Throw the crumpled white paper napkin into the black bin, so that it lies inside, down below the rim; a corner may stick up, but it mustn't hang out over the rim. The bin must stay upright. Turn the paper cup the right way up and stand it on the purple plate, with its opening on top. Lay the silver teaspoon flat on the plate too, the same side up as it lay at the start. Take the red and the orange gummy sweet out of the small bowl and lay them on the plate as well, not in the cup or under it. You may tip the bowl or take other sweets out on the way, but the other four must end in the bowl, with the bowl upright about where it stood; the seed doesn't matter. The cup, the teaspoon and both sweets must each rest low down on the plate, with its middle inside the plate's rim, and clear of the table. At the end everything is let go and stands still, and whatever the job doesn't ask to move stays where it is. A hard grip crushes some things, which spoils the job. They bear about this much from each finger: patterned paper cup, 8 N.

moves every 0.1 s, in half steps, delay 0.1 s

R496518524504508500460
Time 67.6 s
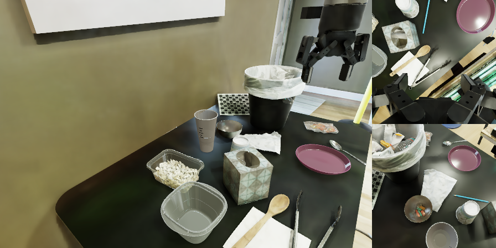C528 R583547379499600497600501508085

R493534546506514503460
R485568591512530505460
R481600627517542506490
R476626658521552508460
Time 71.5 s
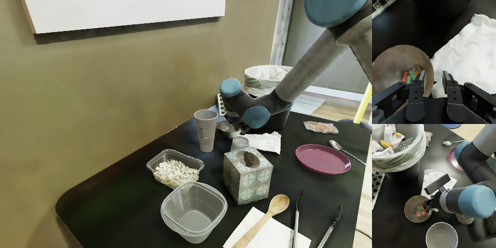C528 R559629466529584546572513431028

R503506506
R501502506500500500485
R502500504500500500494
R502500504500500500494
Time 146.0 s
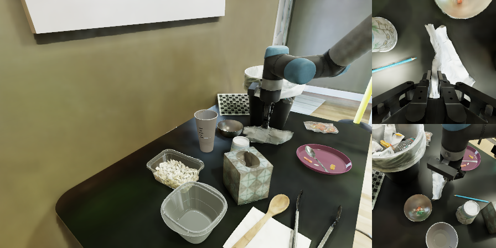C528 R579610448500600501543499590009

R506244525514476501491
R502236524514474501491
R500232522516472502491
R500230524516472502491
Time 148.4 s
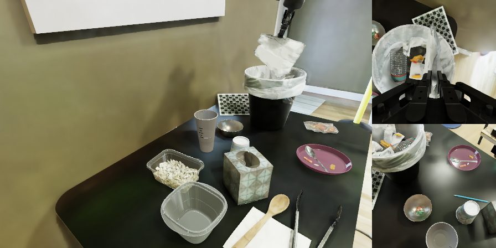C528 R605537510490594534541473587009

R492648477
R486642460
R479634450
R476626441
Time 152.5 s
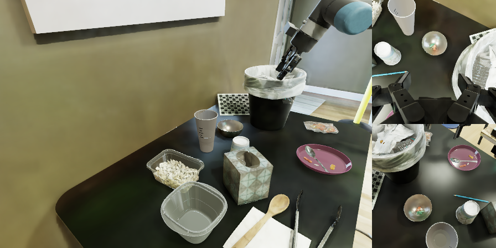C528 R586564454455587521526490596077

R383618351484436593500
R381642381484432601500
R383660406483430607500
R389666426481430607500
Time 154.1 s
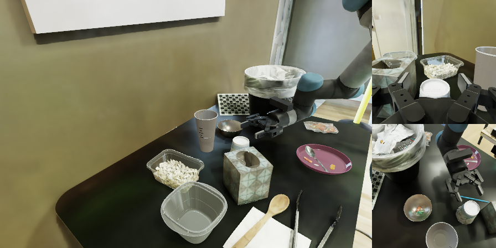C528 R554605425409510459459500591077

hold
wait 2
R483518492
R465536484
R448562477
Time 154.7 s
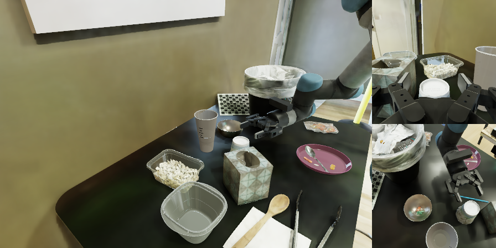C528 R553606425409510459459500591077

R439582472
R448598477
R462608482
R477602488
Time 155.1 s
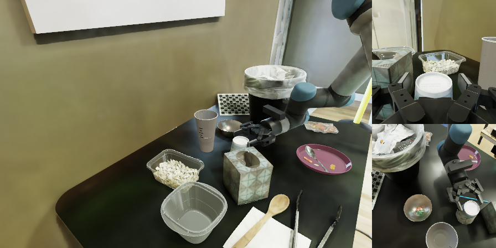C528 R546616422409510459459499591077

R489592491
R494572495
R498556498
R498542498
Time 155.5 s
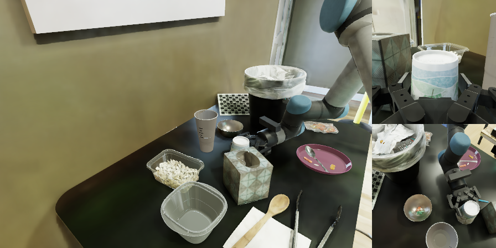C528 R545627421409510459459500591077

R498530500
R500522500
R500518500
R500512500
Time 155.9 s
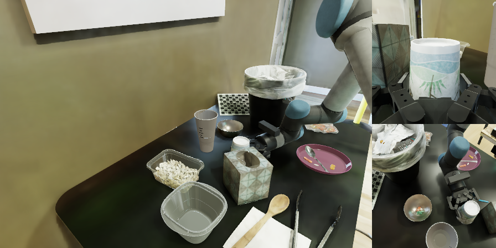C528 R545630421409510459459500591077

R500508500
R500506500
R500504500
R500504500
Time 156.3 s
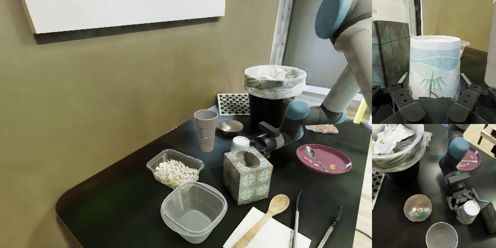C528 R545631421409510459459500591077

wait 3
R504478502
R506452503
R512422505498500498500
R517398506496500498500
R536386506481502488500
R552382505466502480500
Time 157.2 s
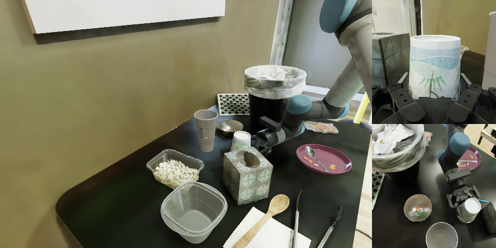C528 R546623422410510459459501591077

R586390503432504461500
R614402502401506446500
R639418500376506431500
R655430500359508421500
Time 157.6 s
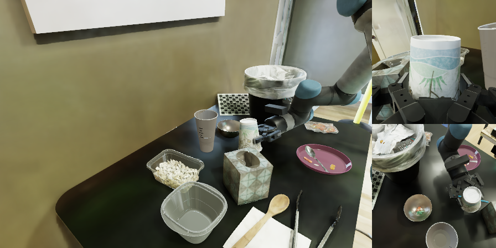C528 R556609423411513457463535586077

R663440499352508416500
R667444499348508414500
R669456499346508412500
R671466501346510410500
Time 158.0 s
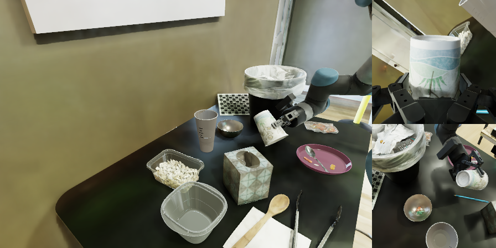C528 R575603422414514450487587547077

R675484502349510404500
R677500504351510400500
R679518504354510397500
R680530504354510395500
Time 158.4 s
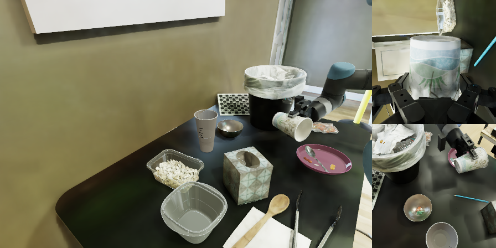C528 R596601423418515444526596487077

R682538505354510393500
R685542503354510391500
R675552504362510395500
R665560503371508402500
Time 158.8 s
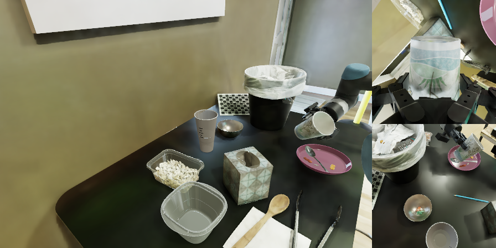C528 R614605423422515439556561443077

R627578501401506426500
R590592501429504447500
R554592500457502467500
R530588499478502484500
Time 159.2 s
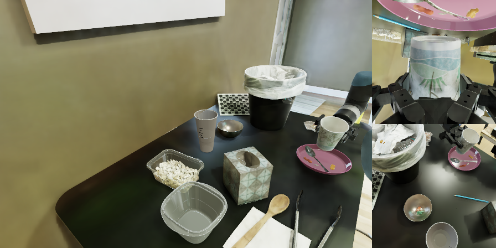C528 R630614424425513435566509426077

R516570500489500491500
R508556499494500495500
R506536501
R504522500
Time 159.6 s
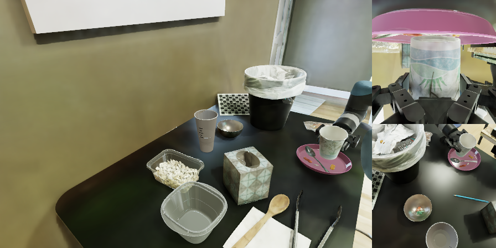C528 R633624424426512434566500425077

R502512500
R502506500
R502504500
R502504500
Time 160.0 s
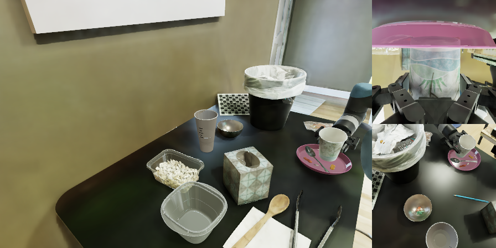C528 R633625424426512434566499425077

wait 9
R500500500
R500502500
R500502500500500502508
R502502500500500502508
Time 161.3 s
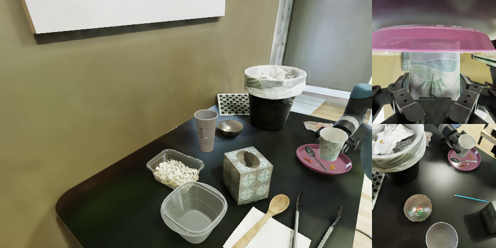C528 R633625424426513434566500425077

R508500505500500502508
R513500511500500500508
R516498516
R520498518
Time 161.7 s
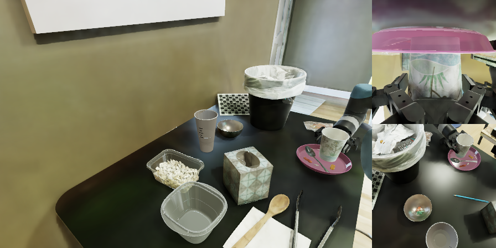C528 R634625424426512434566500425085

R522496520
R524494521
R539482532
R552468544
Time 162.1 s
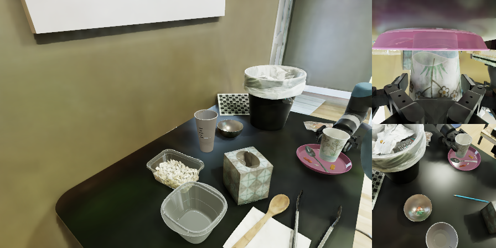C528 R637625427426513434566500425085

R563440555
R570416561
R563408555
R553406548
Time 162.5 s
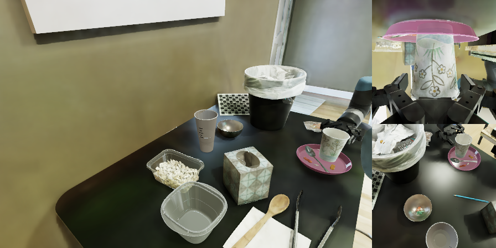C528 R644618434426512434566500425085

R537426532
R524448521
R513468511
R507482507
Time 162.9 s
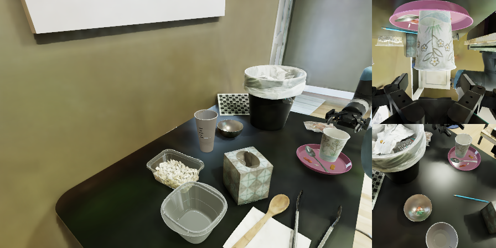C528 R648611437426512434566499425085

R504488502
R502492502
R502494502
R500496500
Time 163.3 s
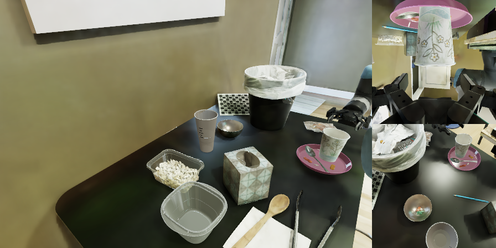C528 R649609438426512434566500425085

hold
hold
hold
hold
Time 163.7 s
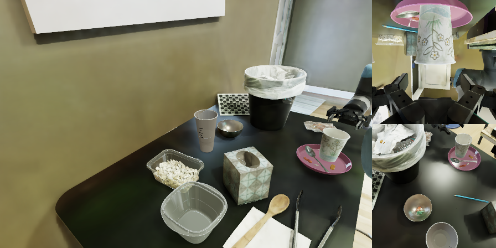C528 R649608438426513434566500425085

hold
hold
hold
hold
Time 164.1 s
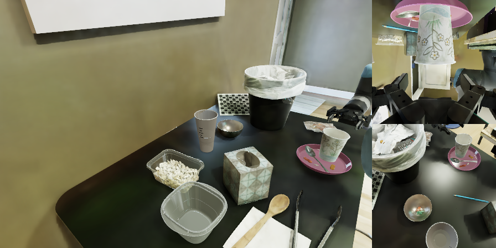C528 R649609438426513434566500425085

hold
hold
hold
hold
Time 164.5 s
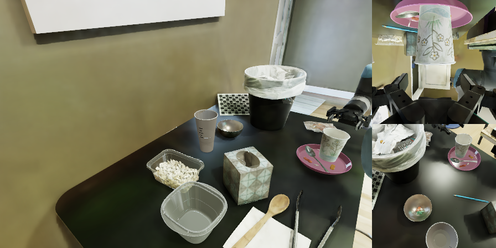C528 R649609438426512434566500425085

hold
hold
hold
hold
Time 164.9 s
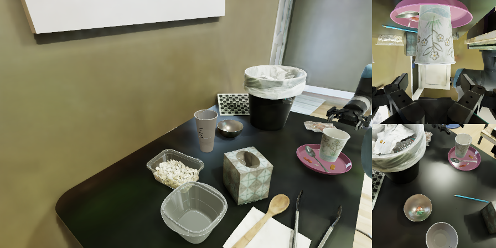C528 R649609437426512434566500425085

done
